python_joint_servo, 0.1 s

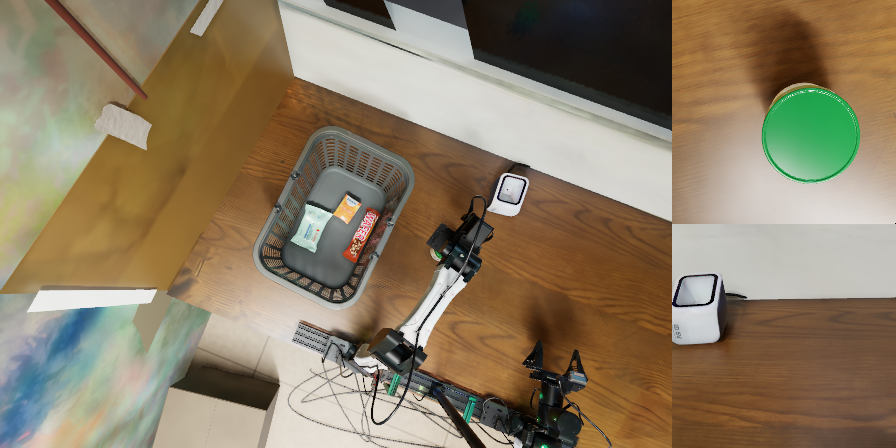R joints 1 2 1 -5 -6 3, 242 -222 189, 99 13 -10, 13 -99 -3, 97. L joints -16 106 100 -66 0 1, 400 141 200, 28 -7 -96, -28 -96 -1, 75. Camera 180 396 1390, 13 5 -99, 37 -93 0
right.servo_j([0.018, 0.029, 0.026, -0.090, -0.100, 0.059])
right.gripper.move(0.097)
left.servo_j([-0.271, 1.855, 1.740, -1.160, 0.004, 0.011])
left.gripper.move(0.075)

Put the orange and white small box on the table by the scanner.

left.servo_j([-0.168, 1.779, 1.875, -1.259, 0.021, 0.103])
